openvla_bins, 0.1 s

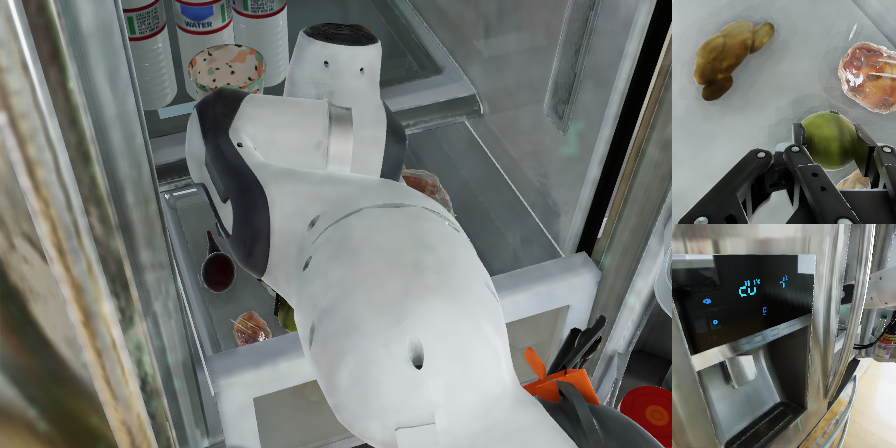R -44 101 950, -14 79 59, -89 -36 28, 38. Camera 801, 0 -69 -72

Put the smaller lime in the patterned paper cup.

129 120 122 128 128 128 0
